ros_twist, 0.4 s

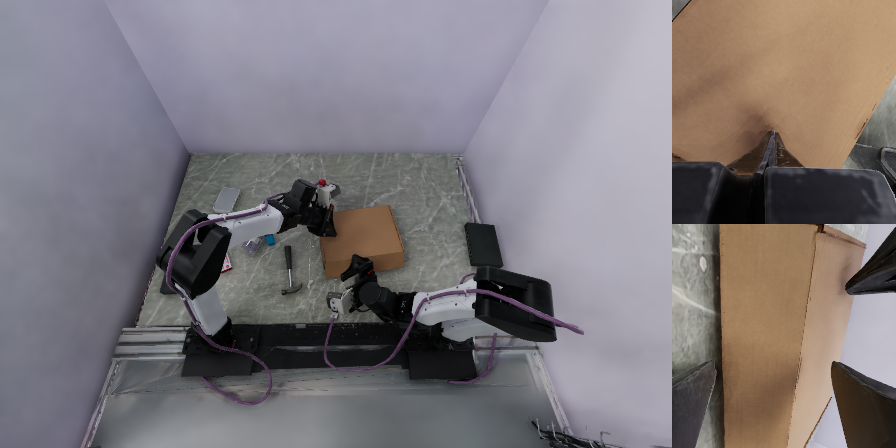R 192 -79 57, 70 53 -48, 47 16 87, 86. L 312 -12 83, 25 -71 -66, -61 -64 46, 0. Camera -124 5 855, 52 -3 -86, -2 -100 2

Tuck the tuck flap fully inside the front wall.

right_twist: {linear: {x: 0.003, y: 0.003, z: -0.006}, angular: {x: 0.00, y: 0.01, z: 0.02}}
right_gripper: {position: 0.086}
left_twist: {linear: {x: 0.000, y: 0.000, z: -0.010}, angular: {x: 0.00, y: 0.00, z: 0.00}}
left_gripper: {position: 0.000}
